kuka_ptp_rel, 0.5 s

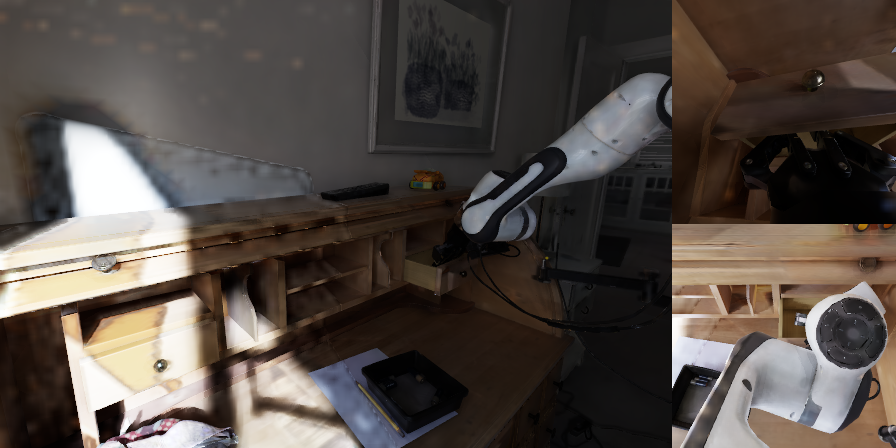R joints -22 22 6 -115 3 171 -8, 710 -195 199, 53 -10 -84, 19 98 0, 26. Camera 179 679 539, 75 -63 -21, -65 -76 0

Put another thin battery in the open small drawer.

PTP_REL {A1 0.01, A2 -0.08, A3 -0.02, A4 -0.05, A5 -0.26, A6 0.00, A7 0.36}
